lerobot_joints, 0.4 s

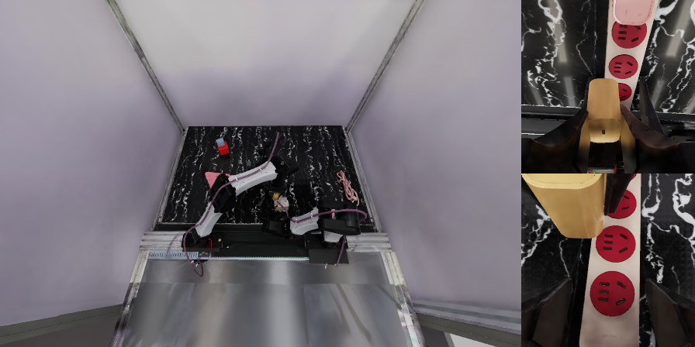R joints 83 94 27 1 65 63, 170 -75 18, 92 7 -38, 7 -100 0, 75. L joints -59 127 117 -79 -7 -62, 210 -57 104, 12 4 -99, 6 -100 -4, 27. Camera -168 -2 964, 50 2 -86, 1 -100 -2
{"right_j1.pos": 82.6, "right_j2.pos": 94.2, "right_j3.pos": 27.2, "right_j4.pos": 1.5, "right_j5.pos": 64.9, "right_j6.pos": 63.1, "right_grip.pos": 85, "left_j1.pos": -58.9, "left_j2.pos": 126.9, "left_j3.pos": 116.9, "left_j4.pos": -78.7, "left_j5.pos": -6.7, "left_j6.pos": -61.7, "left_grip.pos": 31}

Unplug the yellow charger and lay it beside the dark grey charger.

{"right_j1.pos": 81.3, "right_j2.pos": 90.3, "right_j3.pos": 27.7, "right_j4.pos": -0.8, "right_j5.pos": 66.2, "right_j6.pos": 60.3, "right_grip.pos": 86, "left_j1.pos": -54.7, "left_j2.pos": 106.3, "left_j3.pos": 89.1, "left_j4.pos": -52.8, "left_j5.pos": -19.3, "left_j6.pos": -48.7, "left_grip.pos": 0}
